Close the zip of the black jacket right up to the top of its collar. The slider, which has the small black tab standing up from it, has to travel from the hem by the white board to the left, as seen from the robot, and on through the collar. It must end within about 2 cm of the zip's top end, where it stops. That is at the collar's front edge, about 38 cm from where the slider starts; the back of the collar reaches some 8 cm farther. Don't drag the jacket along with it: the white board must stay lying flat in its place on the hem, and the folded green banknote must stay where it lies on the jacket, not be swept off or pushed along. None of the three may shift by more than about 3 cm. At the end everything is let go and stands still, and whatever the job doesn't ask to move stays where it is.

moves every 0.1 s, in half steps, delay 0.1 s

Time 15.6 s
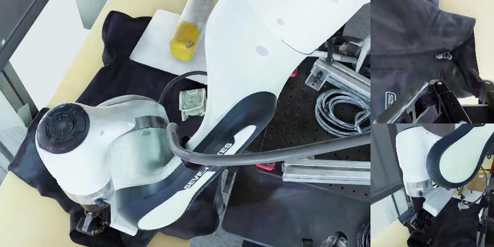C562 R464706311501600500468500405036e561576338

hold
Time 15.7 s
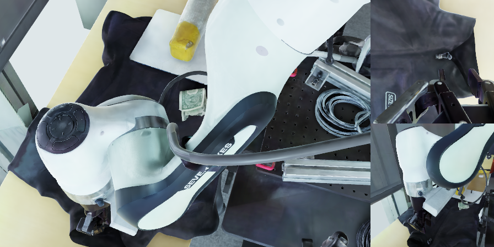C562 R464706311501600500468500405036e561576338

done
